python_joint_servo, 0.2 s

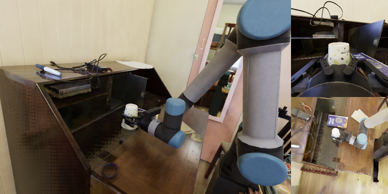R joints -181 -72 136 -61 103 180, 539 68 80, 97 -24 -5, -24 -97 2, 71. Camera 192 670 433, 39 -86 -33, -87 -46 16
arm.servo_j([-3.159, -1.255, 2.374, -1.065, 1.800, 3.138])
arm.gripper.move(0.071)

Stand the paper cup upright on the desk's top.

arm.servo_j([-3.213, -1.307, 2.345, -0.992, 1.738, 2.979])
